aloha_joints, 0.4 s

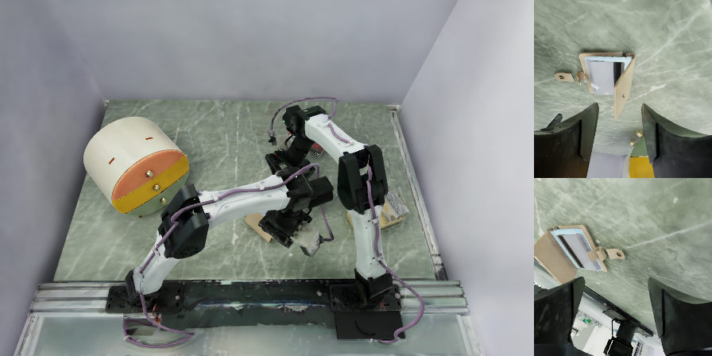R joints 23 129 109 -75 -23 -10, 326 -99 71, -22 33 -92, 47 -78 -40, 79. L joints -68 124 111 -79 -1 63, 185 -45 100, -1 3 -100, -77 64 2, 53. Camera -180 10 948, 52 -4 -85, -1 -100 4
[-1.186, 2.162, 1.938, -1.382, -0.014, 1.096, 0.60, 0.399, 2.250, 1.903, -1.314, -0.404, -0.171, 0.90]

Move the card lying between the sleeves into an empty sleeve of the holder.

[-1.186, 2.162, 1.938, -1.382, -0.014, 1.096, 0.47, 0.399, 2.250, 1.903, -1.314, -0.403, -0.171, 0.91]
